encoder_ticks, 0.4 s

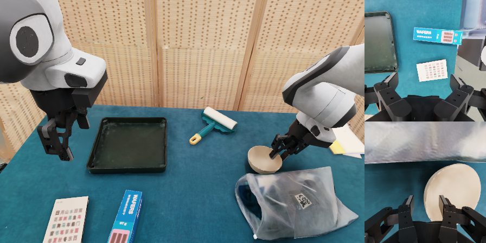R joints -9 32 -3 -111 27 131 90, 577 -317 53, -8 34 -94, -22 91 35, 42. L joints 0 -41 -1 -153 0 113 44, 335 252 319, 2 1 -100, -100 -1 -2, 85. Camera 8 16 670, 76 3 -65, 6 -100 3
1944,2412,2010,785,2354,3533,3068,42,2052,1579,2042,310,2051,3331,2552,85

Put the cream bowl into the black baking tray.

1950,2428,2012,783,2357,3555,3068,2,2052,1579,2042,310,2051,3331,2552,85
